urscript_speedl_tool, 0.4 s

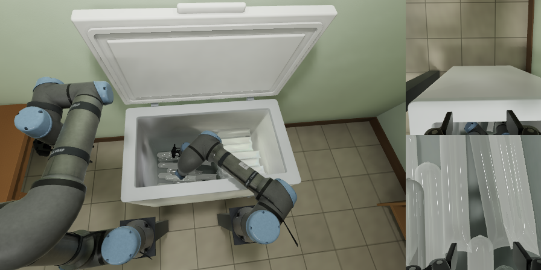R -99 1563 437, -15 99 3, 4 -2 100, 65. L -434 778 228, 0 100 0, -10 0 99, 64. Camera 1688, 5 92 39, 100 -5 0

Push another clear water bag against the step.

speedl(in_tool([-0.003, 0.000, 0.000, -0.01, 0.01, 0.00]), a=5) # right
rq_move(68) # right
speedl(in_tool([0.000, 0.000, 0.000, 0.00, 0.00, 0.00]), a=5) # left
rq_move(69) # left
